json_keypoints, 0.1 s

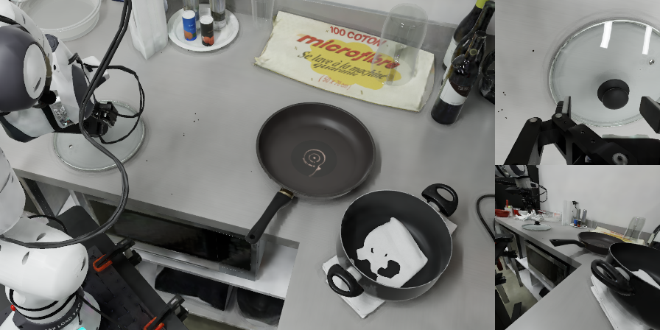R 324 349 125, 21 15 -97, -65 76 -3, 79. Camera 7 -547 1151, 40 43 -81, 73 -68 1
{"arm": {"points": [298.3, 331.1, 240.8, 356.0, 311.3, 126.2, 291.4, 386.7, 123.6]}}

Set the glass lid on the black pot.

{"arm": {"points": [307.4, 376.0, 205.0, 362.6, 356.9, 89.1, 300.1, 434.0, 89.1]}}
